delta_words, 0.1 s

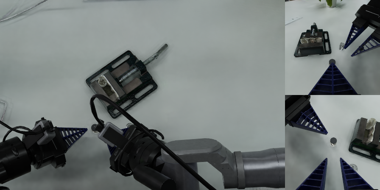R -75 958 147, -57 73 37, 52 -2 85, 32. L -148 951 166, 82 38 43, 48 -5 -87, 0. Camera 1012, 0 96 26, 100 0 0

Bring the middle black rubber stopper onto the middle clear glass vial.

R right 15 up 4 near 5 tipnear 2 ccw 3 tipright 8 open 1 L right 0 tipaway 0
